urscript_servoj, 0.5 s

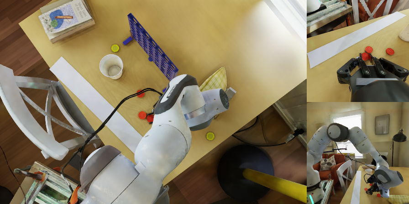R joints -14 43 -2 -105 25 106 18, 466 -24 14, -47 54 -70, 76 65 0, 31. Camera 400 -70 1266, 10 6 -99, 49 -87 0
servoj([-0.2373, 0.7556, -0.0281, -1.8249, 0.4440, 1.8505, 0.3204])
rq_move(166)

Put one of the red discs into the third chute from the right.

servoj([-0.1427, 0.4788, -0.0440, -2.0186, 0.3948, 1.9979, 0.3531])
rq_move(205)
